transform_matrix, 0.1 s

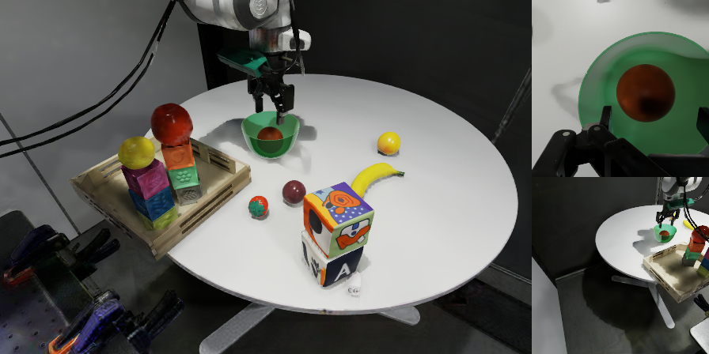R 718 -16 109, -3 1 -100, 19 98 0, 80. Camera 190 -448 487, 58 50 -65, 63 -77 -3
matrix: -0.981 0.193 -0.028 0.718 0.192 0.981 0.007 -0.016 0.029 0.002 -1.000 0.109; gripper: 0.080

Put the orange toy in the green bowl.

matrix: -0.981 0.193 -0.034 0.714 0.193 0.981 0.003 -0.016 0.034 -0.003 -0.999 0.168; gripper: 0.088
